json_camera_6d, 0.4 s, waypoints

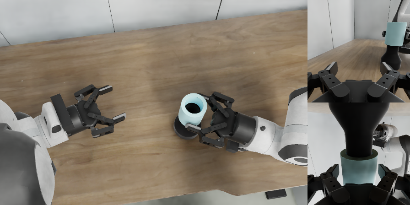R 103 23 775, -94 -34 -3, -30 88 -38, 76. L -103 -2 832, 89 -38 26, 45 82 -36, 85. Camera 848, 0 -39 -92
{"right": {"position": [0.103, 0.023, 0.775], "rotation": [-0.158, 0.344, 0.926, -0.300, 0.876, -0.377], "gripper": 0.076}, "left": {"position": [-0.103, -0.002, 0.832], "rotation": [0.080, -0.437, -0.896, 0.454, 0.816, -0.357], "gripper": 0.085}}

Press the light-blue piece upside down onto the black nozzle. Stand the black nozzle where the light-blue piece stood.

{"right": {"position": [0.127, 0.028, 0.766], "rotation": [-0.167, 0.345, 0.924, -0.292, 0.877, -0.380], "gripper": 0.085}, "left": {"position": [-0.103, -0.002, 0.832], "rotation": [0.082, -0.438, -0.895, 0.455, 0.816, -0.357], "gripper": 0.085}}
